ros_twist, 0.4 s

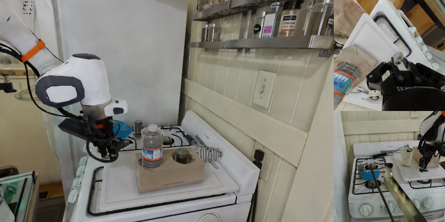R 349 39 120, 13 9 -99, -55 84 0, 37. Camera 258 -543 492, 45 83 -32, 89 -46 6

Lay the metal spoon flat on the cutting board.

twist: {linear: {x: 0.004, y: -0.191, z: -0.053}, angular: {x: 0.00, y: -0.01, z: 0.29}}
gripper: {position: 0.000}
